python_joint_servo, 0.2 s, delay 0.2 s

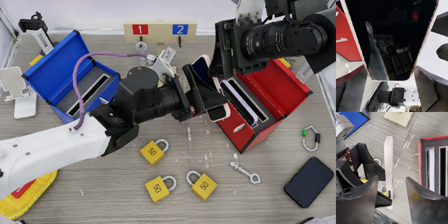R joints 22 92 105 -62 -12 5, 343 -127 302, 52 44 -73, 43 -88 -22, 43. L joints -45 99 62 24 18 -65, 300 -114 226, 44 -88 -21, -24 -33 91, 75. Camera 5 0 720, 48 -2 -88, -1 -100 2
right.servo_j([0.377, 1.601, 1.825, -1.076, -0.205, 0.085])
right.gripper.move(0.043)
left.servo_j([-0.787, 1.723, 1.080, 0.425, 0.310, -1.127])
left.gripper.move(0.075)

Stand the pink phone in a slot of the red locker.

right.servo_j([0.398, 1.596, 1.766, -1.016, -0.190, 0.098])
right.gripper.move(0.042)
left.servo_j([-0.789, 1.724, 1.081, 0.415, 0.305, -1.129])
left.gripper.move(0.035)
